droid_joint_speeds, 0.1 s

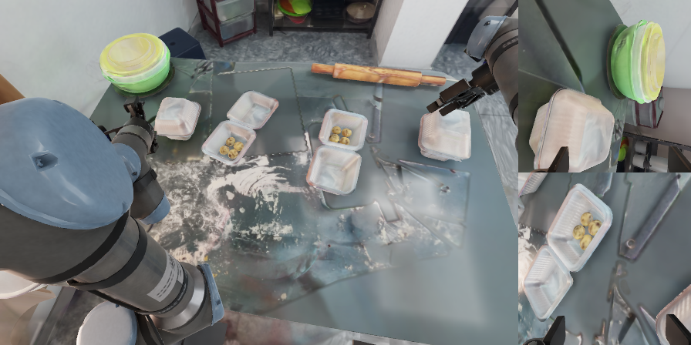R joints -99 -128 -65 -93 123 -45, 670 -371 179, -15 58 -80, 47 -67 -57, 88. L joints -55 -98 -146 34 80 -85, 520 429 204, 80 36 -48, 44 20 88, 87. Camera 65 -25 781, 49 15 -86, 19 -98 -6

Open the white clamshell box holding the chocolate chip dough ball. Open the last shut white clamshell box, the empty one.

[-0.50, -0.46, 0.54, -0.47, 0.60, 0.23, 0.00, 0.00, 0.00, 0.00, 0.00, 0.00, 0.00, 0.00]
